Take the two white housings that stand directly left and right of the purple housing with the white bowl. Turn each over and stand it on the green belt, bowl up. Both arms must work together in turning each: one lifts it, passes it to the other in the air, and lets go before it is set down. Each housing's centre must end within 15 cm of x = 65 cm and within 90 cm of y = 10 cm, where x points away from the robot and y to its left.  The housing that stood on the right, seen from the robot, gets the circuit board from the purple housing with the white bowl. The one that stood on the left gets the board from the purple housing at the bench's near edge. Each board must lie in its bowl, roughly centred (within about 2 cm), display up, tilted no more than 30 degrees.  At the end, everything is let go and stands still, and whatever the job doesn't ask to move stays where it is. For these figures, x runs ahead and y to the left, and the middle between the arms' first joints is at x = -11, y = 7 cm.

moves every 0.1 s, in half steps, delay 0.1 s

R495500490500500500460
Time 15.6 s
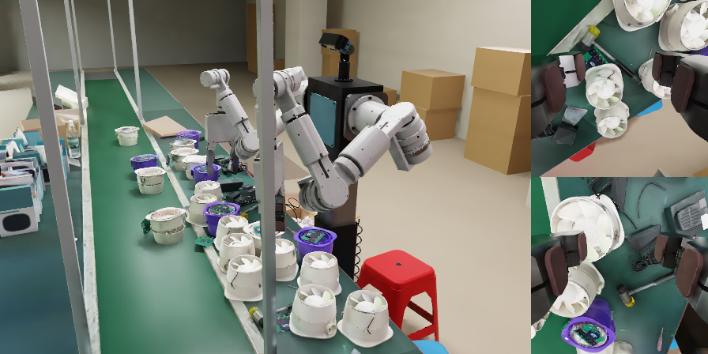C520 R454687781497600499594503533101e490642747 L513664568507599507532491594102e549621550

R488500487500500500460 L492496504
R479498469498500499484 L492496505
R472496455499500497479e496496499 L495498502
R467496439497500497500e497494497 L497498501
R460496430497500497500
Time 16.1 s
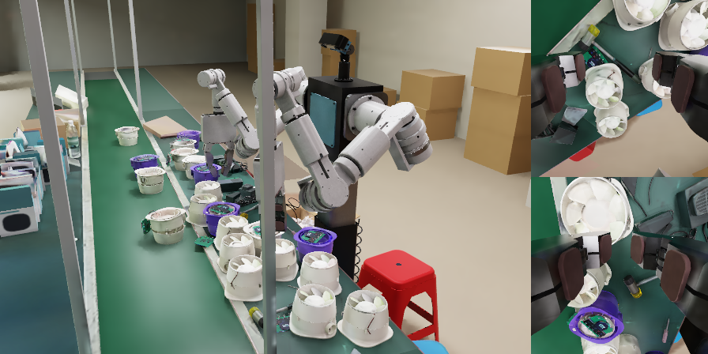C520 R451687771499600496594502533039e491639744 L513664568507599507532491594102e549621550

R463496420497500497500
R465494415496500499500
R470494414e506486485
R476496414498500499500e503492491
R481500425
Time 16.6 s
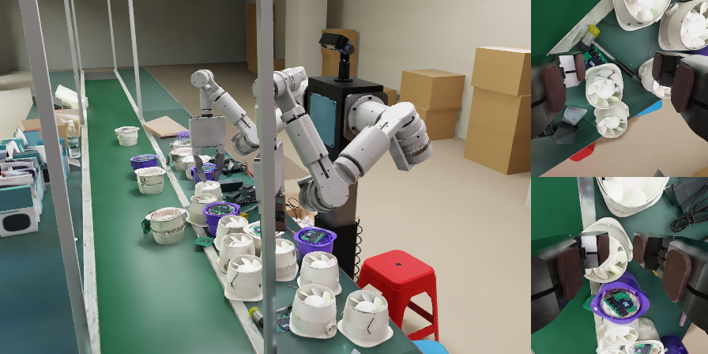C520 R442685749501600492595501532042e493633738 L513664568507599507532491594102e549621550

R487500427502502501500
R490502441
R492506459500500500505e496506505
R492508482e491514514
R494508500
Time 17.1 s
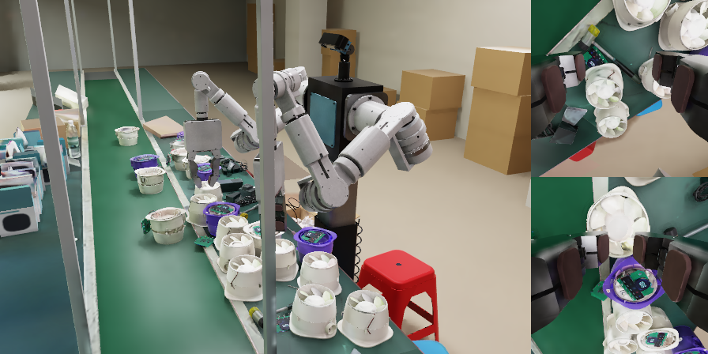C520 R440685732501600492595501532040e495631735 L513664568507599507532491594102e549621550

R497506503
R497504503
R495502502
R495502502
R496504505
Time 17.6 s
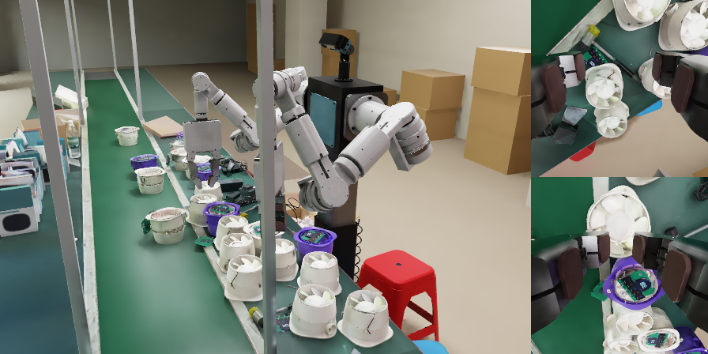C520 R440685732502600492595501532039e495632736 L513664568507599507533491594102e549621550

R499502504
hold
hold
hold
hold
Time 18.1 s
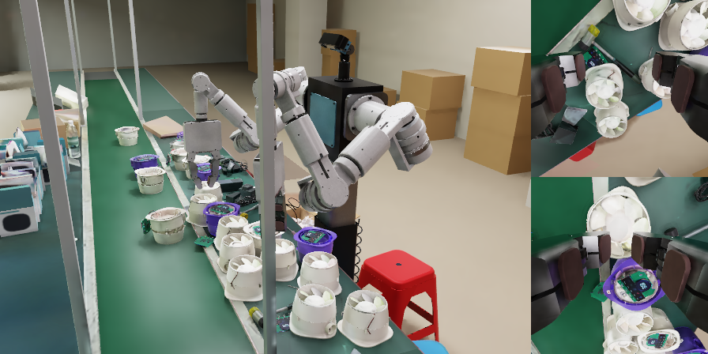C520 R440685732502600492595501532039e494632736 L513664568507599507533491594102e549621550

hold
hold
hold
hold
hold
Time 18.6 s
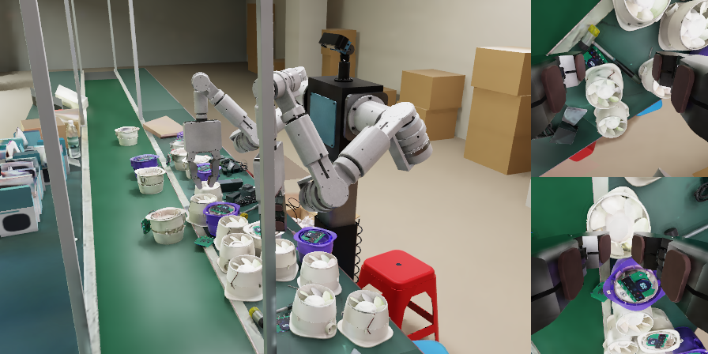C520 R440686732502600492595501532041e494633736 L513664568507599507533491594102e549621550

R497508501
R494516504
R493532506
R491542507e498534523
R495542507e500534523
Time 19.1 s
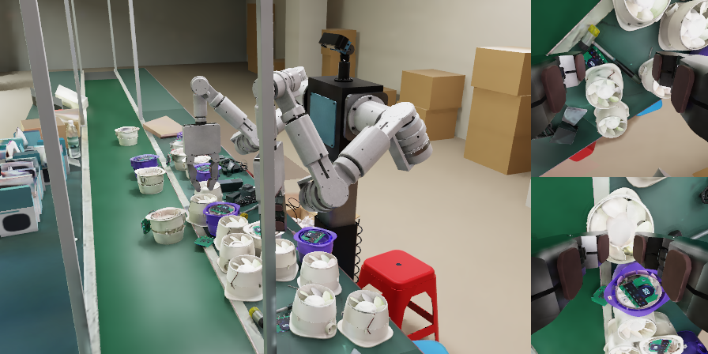C520 R438690733501600492595501532043e495635737 L513664568507599507533491594102e549621550

R495538509
R497524503
R502512501
hold
hold
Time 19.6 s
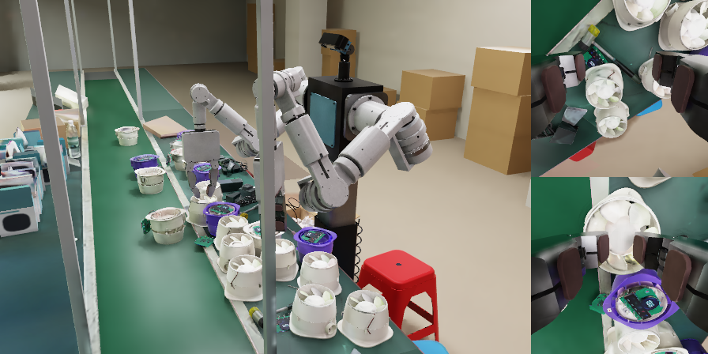C520 R437697734502600492595501532042e496640740 L513664568507599507533491594102e549621550

hold
hold
hold
hold
hold
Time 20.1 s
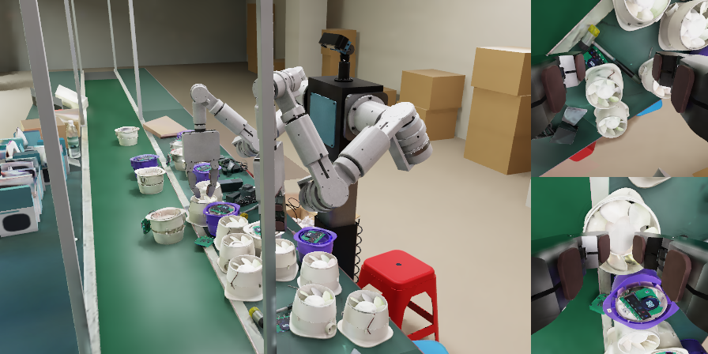C520 R437697734502600492595501532040e496640740 L513664568507599507533491594102e549621550

hold
hold
hold
hold
hold
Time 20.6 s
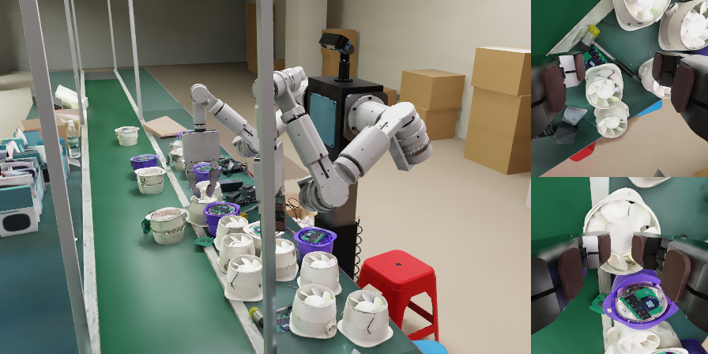C520 R437697734502600492595501532038e496640740 L513664568507599507533491594102e549621550

hold
R500504500
R500506500
R503504499
R503504499
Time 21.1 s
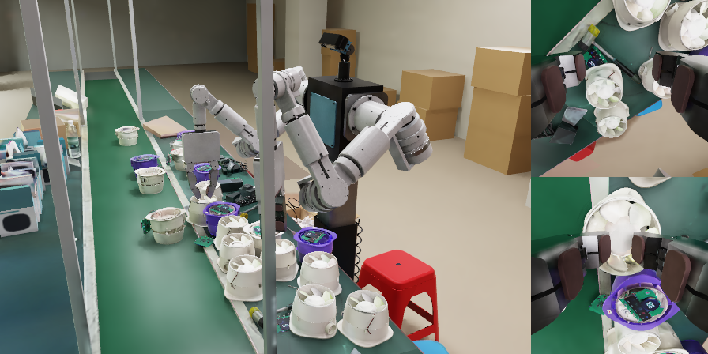C520 R437698734501600492595501531041e496641740 L513664568507599507533491594102e549621550

hold
R500504500
R500504500
R500504500
R500504500
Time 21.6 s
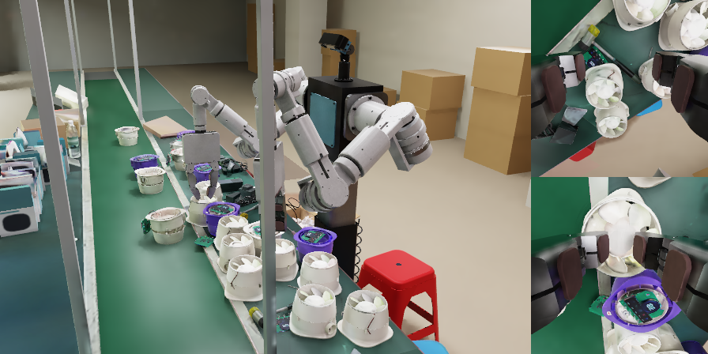C520 R437699734501600493595501531042e496641741 L513664568507599507533491594102e549621550

R500506500
R500506500
R500504500
R501504498
R501506498
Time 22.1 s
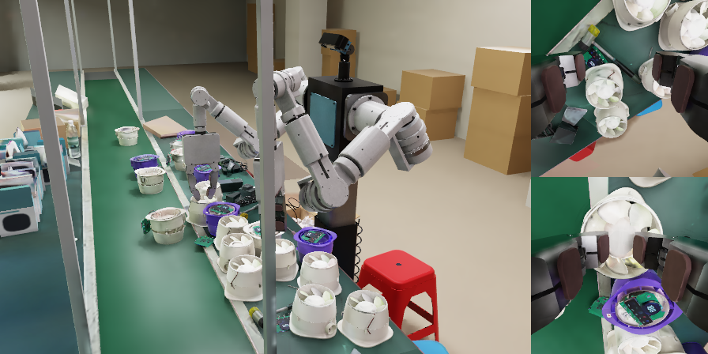C520 R437700734501600493595501531039e497642741 L513664568507599507533491594102e549621550

R502506501
R502504501
R500504500
R500504500
R500504500
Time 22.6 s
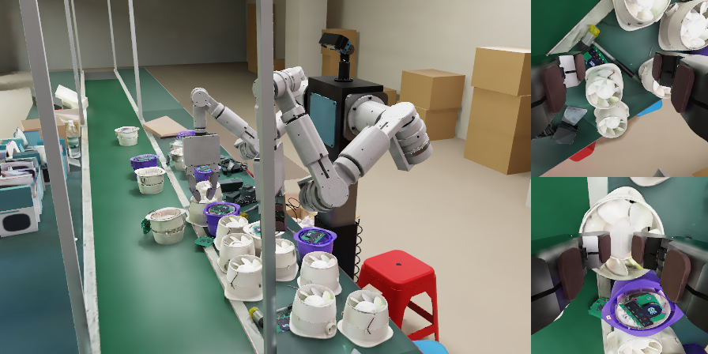C520 R438701734501600493595501531039e497643741 L513664568507599507533491594102e549621550

R501506498
R501504498
R500504500
hold
R500504500
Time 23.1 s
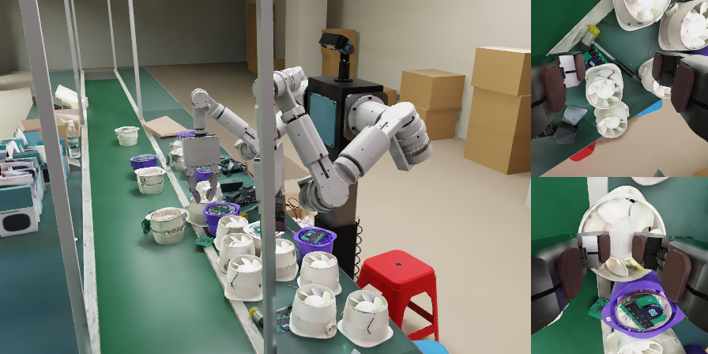C520 R437702734501600492595501531043e498643741 L513664568507599507533491594102e549621550

R500504500
R500504500
R500504500
R501504498
R500500500
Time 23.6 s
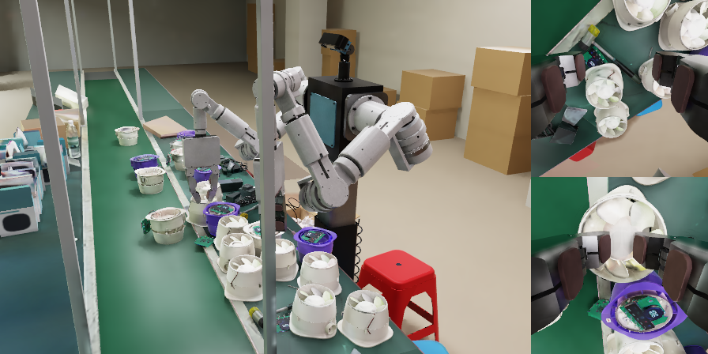C520 R437703734501600493595501531041e498644741 L513664568507599507533491594102e549621550

R500500500
hold
R500498500
R500496500
hold
R500498500500500500540
R500494500500500500540
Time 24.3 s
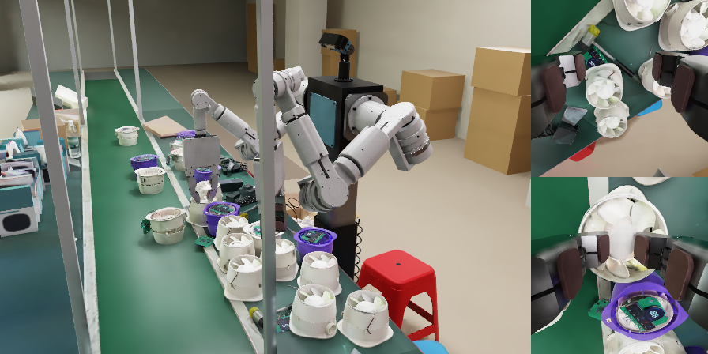C520 R437703734501600493595501531048e498644741 L513664568507599507533491594102e549621550

R500496500500500500540
R500498500500500500531
R500500500500500500527
R500500500500500500526
R498490499500500500526
R497482501499500502526
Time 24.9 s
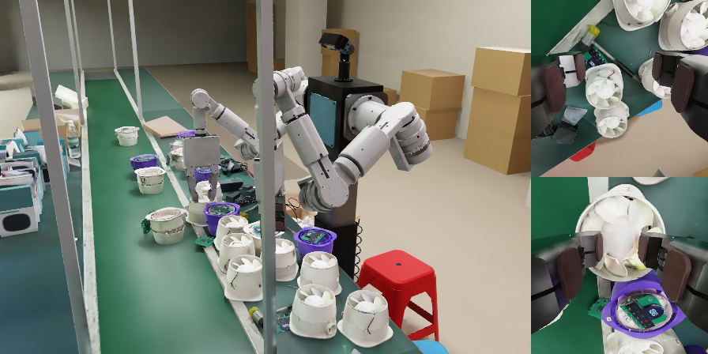C520 R437702734501600493595501531066e498643741 L513664568507599507533491594102e549621550

R488468498499500504526
R482456498499500504527
R468444495499500508527
R460438494500500511526
R467450496503500514526
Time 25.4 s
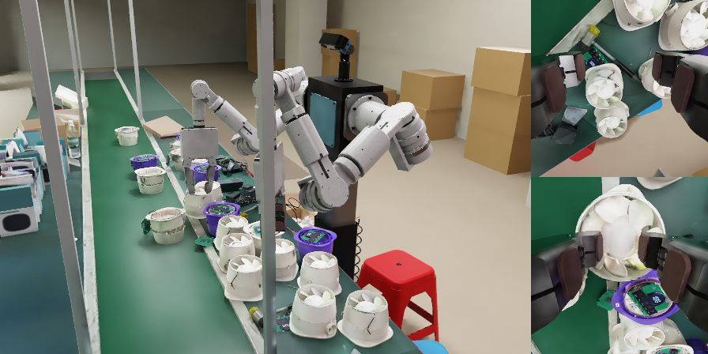C520 R433691733497600492595506531066e494638740 L513664568507599507533491594102e549621550

R474458501506500517527
R485472501504500512526
R490484498502500507526e496504505
R496494499501500503526e493506508
R499498504502500501526
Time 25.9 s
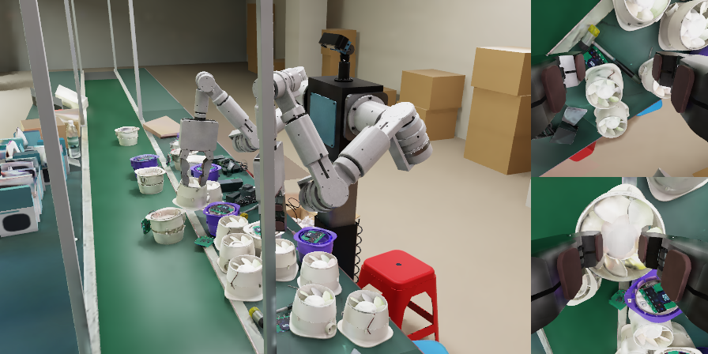C520 R428683733487599495594514532066e493636739 L513664568507599507533491594102e549621550

R499500502500500500526
R500500500500500500526
R500500500500500500526
R494490500502500505526 L500500500500500500460
R489480502505500510526 L500500500500500500460
R480464503511500521526 L500500500500500500466e523480468
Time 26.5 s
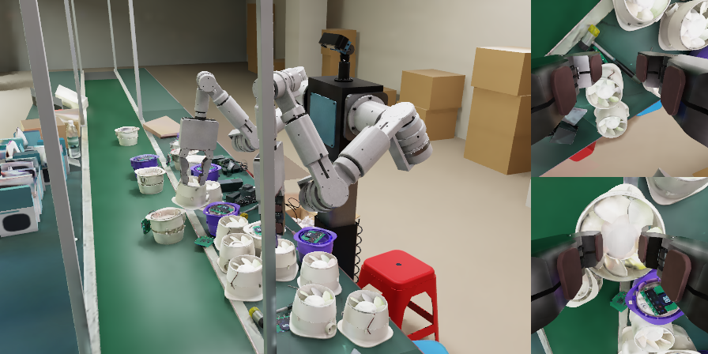C520 R427682733484599497594516532066e494637739 L513664568507599507533491594060e550620550

R473452505515500529526 L500500500500500500462e528474459
R469440503518500539527 L502500494
R462428505521500548527e523548513
R453428495520496554526e519562530 Le522476470
R442428496521496559526 Le526472465
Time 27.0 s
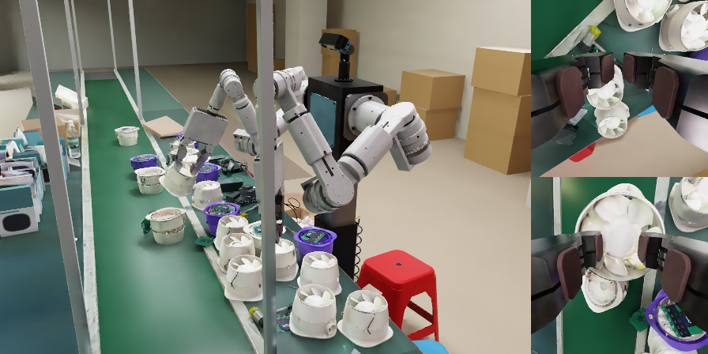C520 R418666734451586511583543536066e500644740 L512663568506600508533491594023e552618546

R437438479515492559527 L495498507502500501500
R432448464511486557527e511584581 L486496520508500503500
R430456453505482555526e500588609 L475492540512502507500
R427458443503476556526 L465488555517502511500
R435464427497468550526 L451482574523504513500e501498498
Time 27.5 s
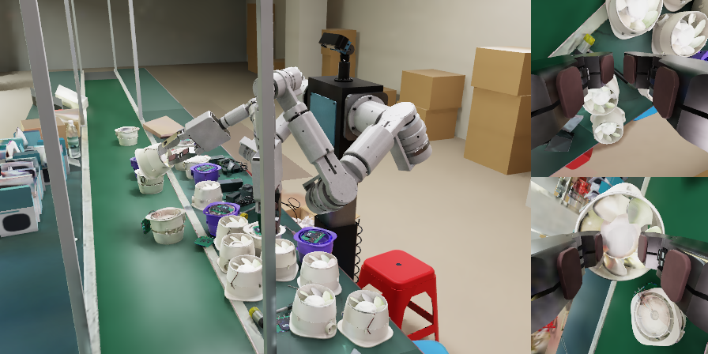C520 R398649724412546509545576547066e504665759 L509662573503599513533487593025e554616544

R445468418494462545526 L440480587529506515500e499504504
R458470412490458539526 L435478595532506516500
R470476408490454533526e509534648 L432476603534504517500
R489482413490450526526e510518640 L434474599534504519500
R501484415490446522526 L431474600534506519500
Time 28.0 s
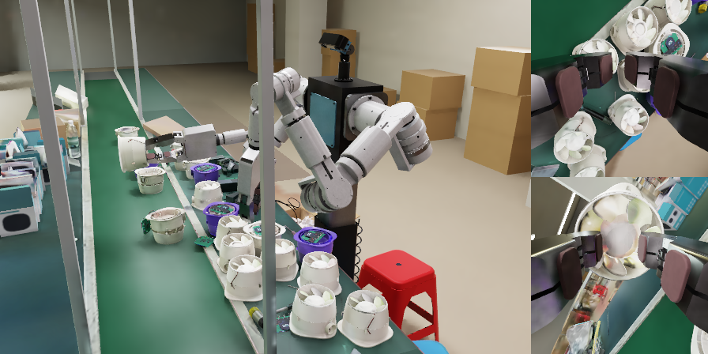C520 R387637695407505463488589544067e504676800 L490656599488590543542465584026e551623550

R517484430492444516526 L431474600534506519500
R528482440495444513526 L432474598534506519500
R537484456500444511526 L429472600537506520500
R544488467502442511526 L427470599539506521500
R549494488508442512526 L424466589545506523500
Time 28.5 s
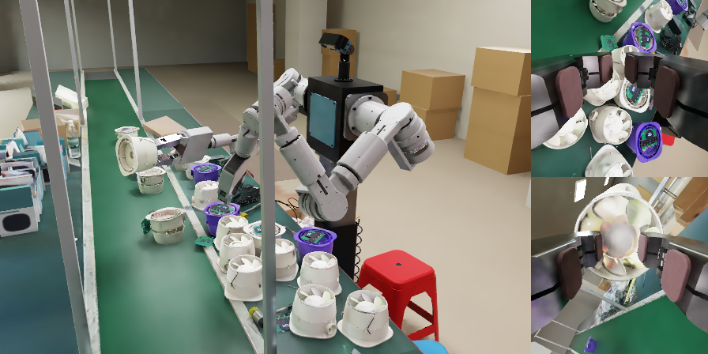C520 R397633678437494422460588525067e494666833 L473650623478570568553450569026e550634558

R555506501512444509526e451406580 L424462579549506524500
R560504511511444506526 L427462565550506525500
R565508515509442503526 L429460555552508528500
R573506516506442500526 L437462538545506523500
R575506515504444500526 L446466525538504518500
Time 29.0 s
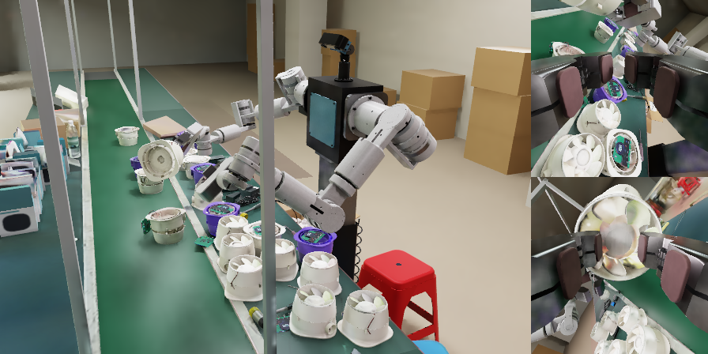C520 R417635677489499401447585505067e480645848 L455642642472527592571441539025e551647571

R570500507503448499526 L457470514531502516500
R559498503501456496526 L464478504522500510500
R549496499499466497526 L473482498512498507500
R537498499499476497526 L481488493
R520498499501486498526 L486492491
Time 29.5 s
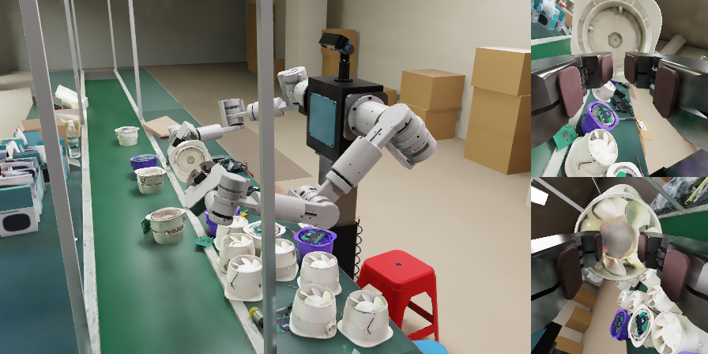C520 R434636680530500405451586485067e468641830 L448638647474504596578442524025e548647576

R508498496500494500526e499514463 L487492489
R503500499500498500526e505518476 L488492487
R498496499498500499526 L487492489
R500498500500500500526 L487492489
R500500500500500500526 L494496493
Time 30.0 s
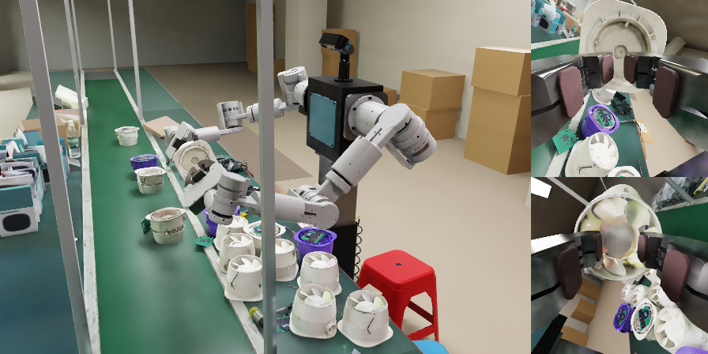C520 R436637679535501406452586483067e466643824 L447636647473503596578442524023e548647576

R500500500500500500526 L496498494
R500498500500500500526 L497498497
R500498500500500500526
R500500500500500500526
R500500500500500500526
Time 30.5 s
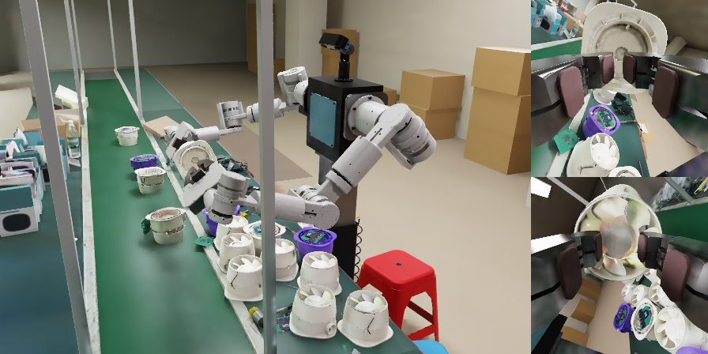C520 R436636679535501406452586483067e466643824 L446636646472503596578442524025e548646575

R500500500500500500526
R500500500500500500526
R500500500500500500526
R500500500500500500526
R500500500500500500526
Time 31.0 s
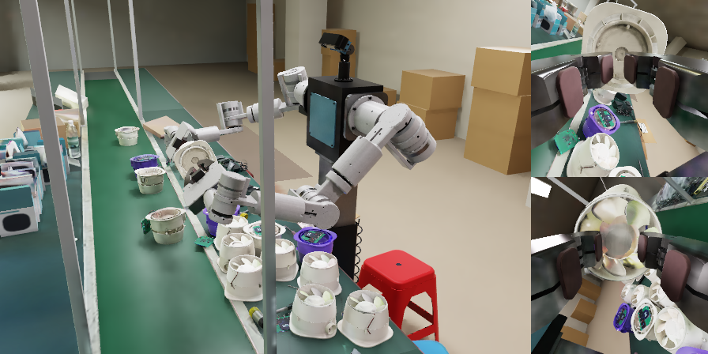C520 R436636679535501406452586483067e466643824 L446636646472503596578442524026e548646575

R500500500500500500526
R500500500500500500526
R500500500500500500526 L499500508
R500500500500500500526 L498498516
R500500500500500500526 L496496533
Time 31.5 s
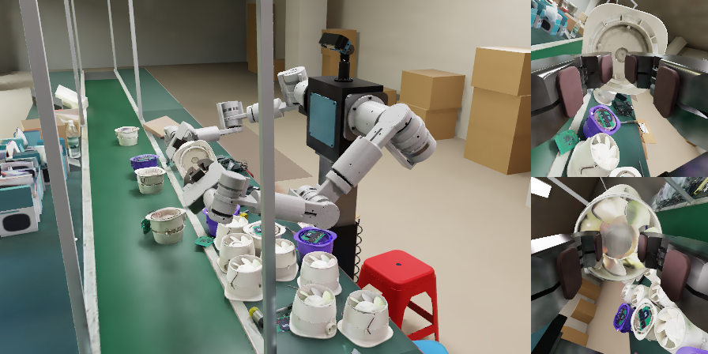C520 R436636679535501406452586483067e466643824 L446636647472503596578443525026e548647576

R500500500500500500526 L493496547
R500500500500500500526 L493496547
R500500500500500500526 L494498540
R500500500500500500526 L495500526
R500500500500500500526 L497500514
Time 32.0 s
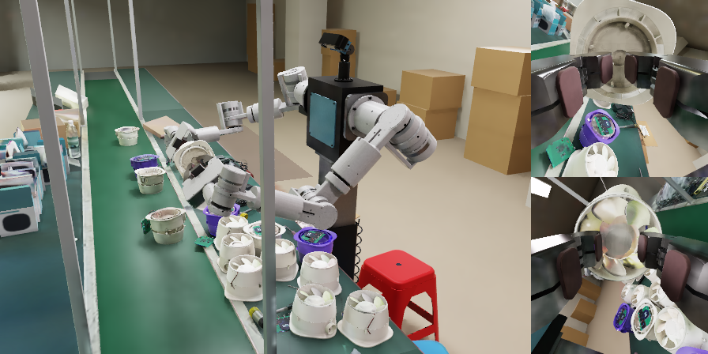C520 R436636679535501406452586483067e466643824 L444635657472503596578443525025e548649581

R500500500500500500526 L500500504
R500500500500500500526
R500500500500500500526
R500500500500500500526
R500500500500500500526
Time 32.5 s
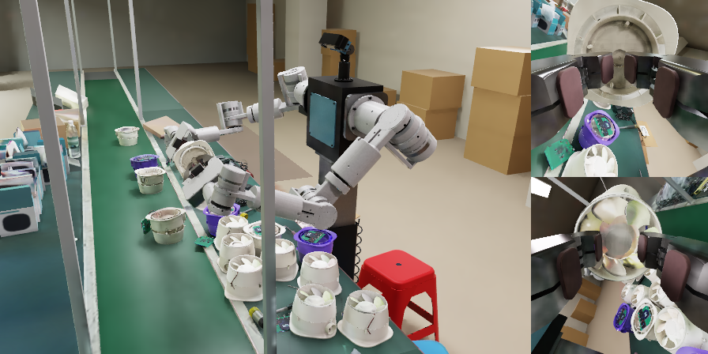C520 R436636679535501406452586483067e466643824 L444635657472503596578443525024e547650581

R500500500500500500526
R500500500500500500526
R500500500500500500526
R500500500500500500526 L499500502
R500500500500500500526 L499500504
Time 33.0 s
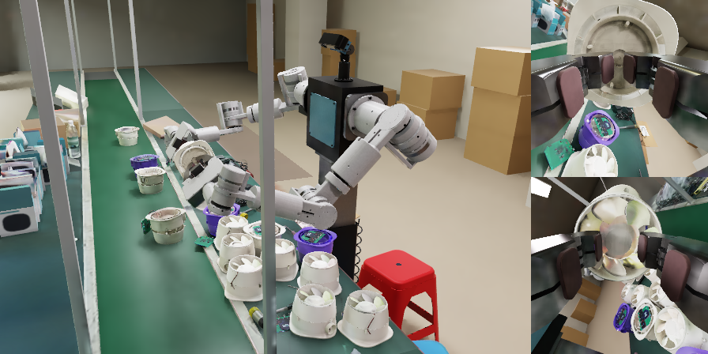C520 R436636679535501406452586483067e466643824 L444635657472503596578442525024e547650582

R500500500500500500526 L498500506
R500500500500500500526 L498500506
R500500500500500500526 L498500506
R500500500500500500526 L498500506
R500500500500500500526 L499500504
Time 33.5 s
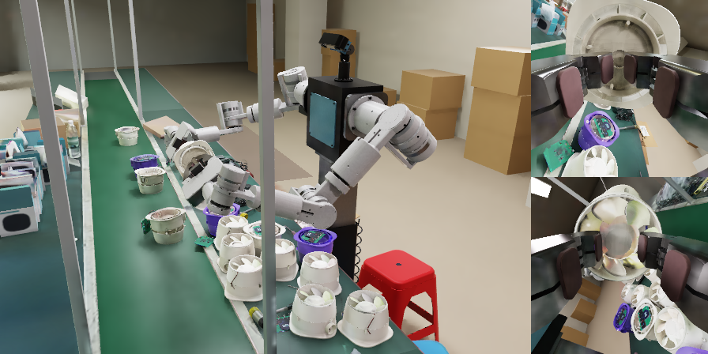C520 R436636679535501406452586483067e466643824 L444635658472503596578442525026e547650582

R500500500500500500526 L499500504
R500500500500500500526 L499500504
R500500500500500500526 L500500506
R500500500500500500526 L500500506
R500500500500500500526 L498502506e503500491
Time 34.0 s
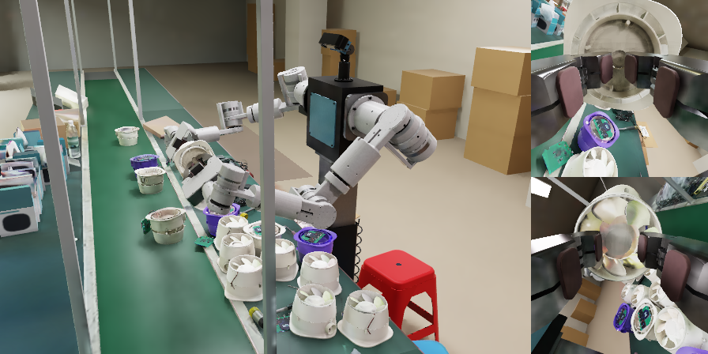C520 R436636679535501406452586483067e466643824 L443635660472503596578442525026e547650583

R500500500500500500526 L499500504e502498488
R500500500500500500526 L500502504
R500500500500500500526 L499502504
R500500500500500500526 L499500504
R500500500500500500526 L499500504
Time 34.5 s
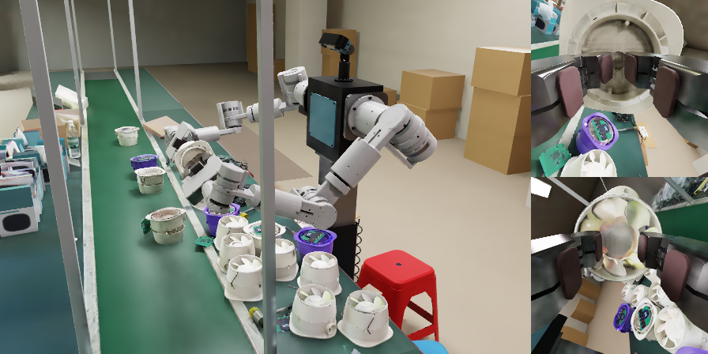C520 R436636679535501406452586483067e466643824 L443635661472503596578442524025e547650582

R500500500500500500526 L499500504
R500500500500500500526 L498500506
R500500500500500500526 L498500506
R500500500500500500526 L499500504
R500500500500500500526 L499500504
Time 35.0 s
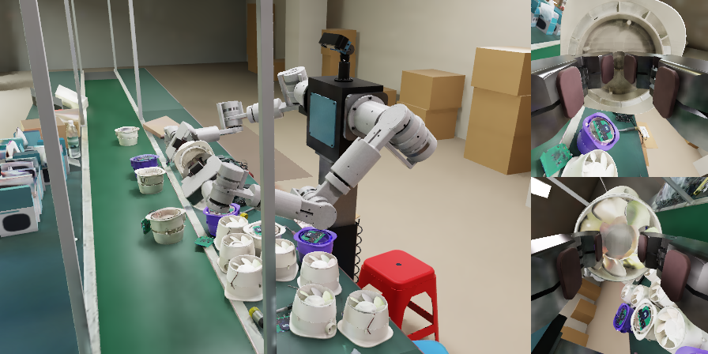C520 R436636679535501406452586483067e466643824 L443635662472504596578442525025e547650582

R500500500500500500526 L500500504
R500500500500500500526 L500500506e503500491
R500500500500500500526 L498502506e502498490
R500500500500500500526 L500500500
R503500499500500500526 L500500500
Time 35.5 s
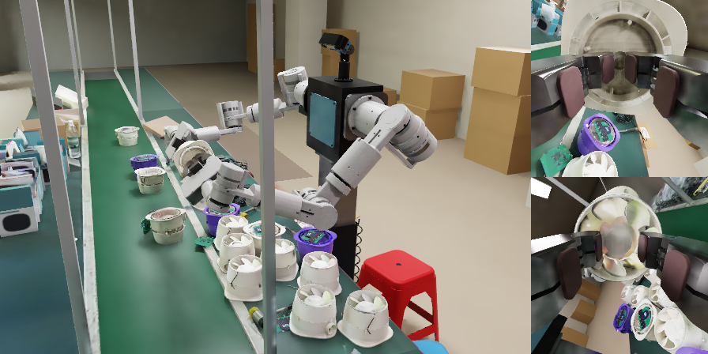C520 R435636680534501406452586483067e466643824 L442635662471504596578442525024e548650581

R501500498500500500526 L501500496
R500502500500500500526 L501500496
R500500500500500500526
R500500500500500500526 L501500498500500500540
R502500501500500500526 L501500496500500500540
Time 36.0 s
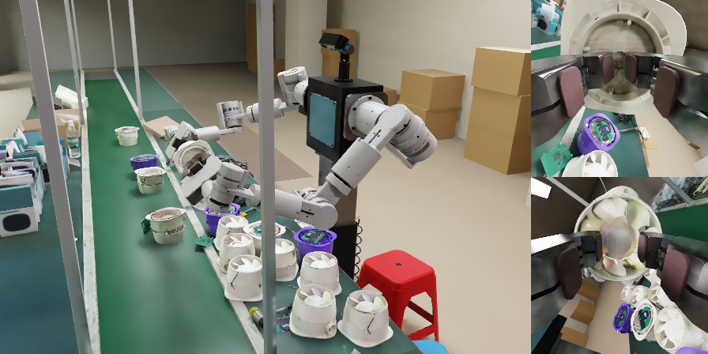C520 R435636679534501406452586483067e466643824 L442635661471503596578442525029e548650581

R502500501500500500526 L500500496500500500540
R500500500500500500526 L501500498500500500540
R498500499500500500526 L500500500500500500540
R500500500500500500526 L500500500500500500540
R502500501500500500526 L500500500500500500540
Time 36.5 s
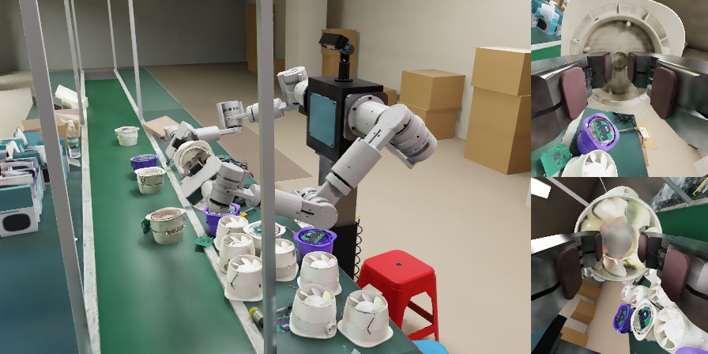C520 R435636679534501406452586483067e466643824 L442635661472503596578442525042e548650581

R500500500500500500526 L500500500500500500540
R498500499500500500471 L500500500500500500540
R500500500500500500471 L500500500500500500540
R500500500500500500485 L500500500500500500540
R500500500500500500512 L500500500500500500540
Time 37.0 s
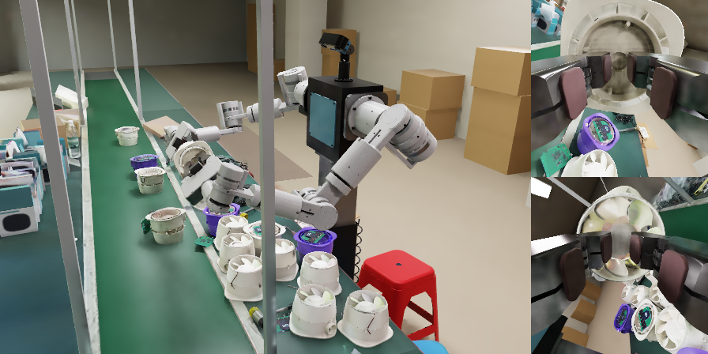C520 R436636679535500406453586483049e466643824 L442635661472503596578442525042e548650581

L500500500500500500540
L500500500500500500540
L500500500500500500540
L500500500500500500540
L500500500500500500540
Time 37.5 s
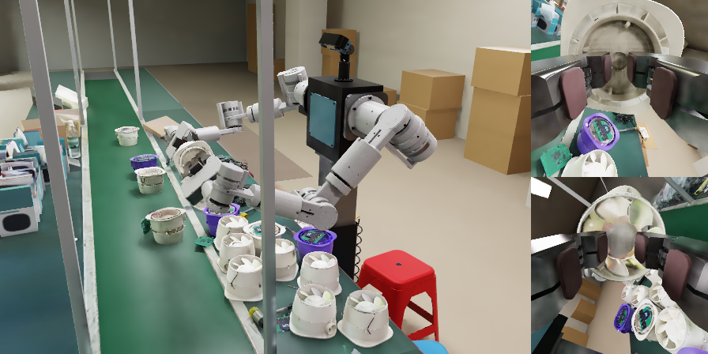C520 R436636679535500406453586483045e466643824 L442635661472503596578442525042e548650581

L500500500500500500540
R498500510500500500496 L500500500500500500540
R496502522500500500495 L500500500500500500540
R497508542508500503500 L500502494496498499540
R500512558512500507500e510500531 L501504485491498497540
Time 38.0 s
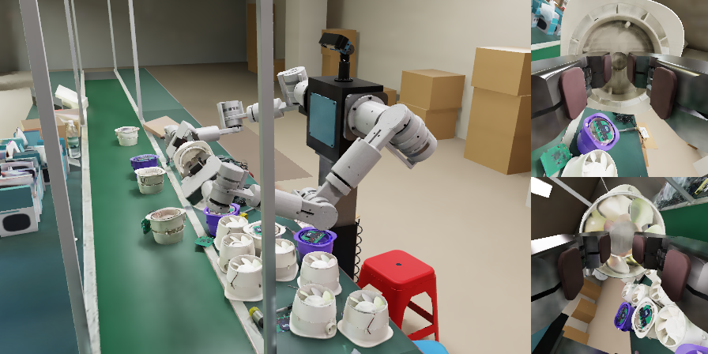C520 R436636682535501406452586483039e467642826 L442635661472504596577442525042e548649580

R512524555523500513500e510490542 L502508473482498491540
R519532547534502517500 L501508462474496488540
R528534534539502521500 L501514451464496487540
R532536518541500522500e492474510 L500524442457494484540
R538540506543500522505e486496469 L499530440453494483540
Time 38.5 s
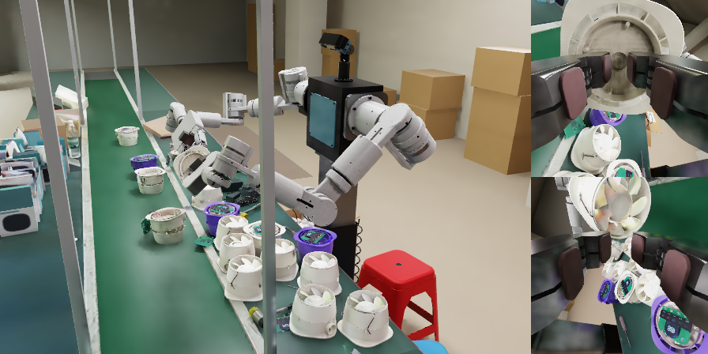C520 R442647695531538413440579512042e466635834 L443640651471533590569442544042e545639572

R541532494540500523500 L499538440451494482540
R545538487539498523500 L497546444450494479540
R550540480539498521500 L496552447450494479540
R556542470541498522505e481512350 L496558454450494479540
R559540460541498522500e492512320 L494564457450494479540
